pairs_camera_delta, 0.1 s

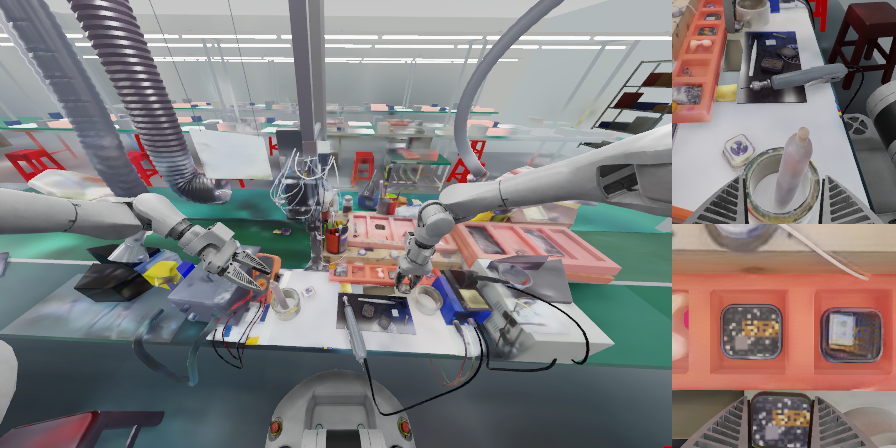R 261 235 721, -1 75 66, 100 4 -4, 43. L -233 174 590, 72 61 33, -12 57 -81, 54. Base. Camera 654, 1 -80 -61

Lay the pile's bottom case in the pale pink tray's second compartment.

R: position x=+1 y=-14 z=-10 rotation rx=-0.2 ry=+0.2 rz=+0.0 grip=-9 | L: position x=+0 y=+0 z=+0 rotation rx=-0.1 ry=+0.0 rz=+0.0 grip=+1
